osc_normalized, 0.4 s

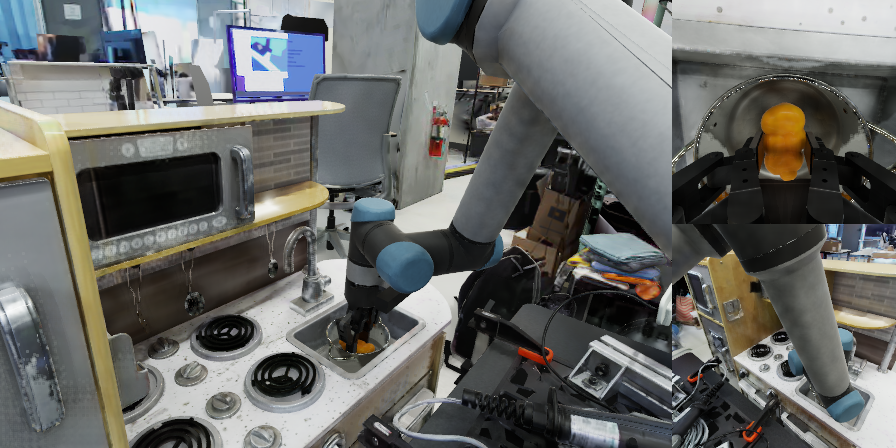R 612 -164 -26, 5 0 -100, -9 100 0, 35. Camera 186 389 499, 62 -69 -36, -73 -68 4

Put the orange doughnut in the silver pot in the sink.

[0.000, 0.000, 0.017, 0.000, 0.000, 0.000, -0.09]
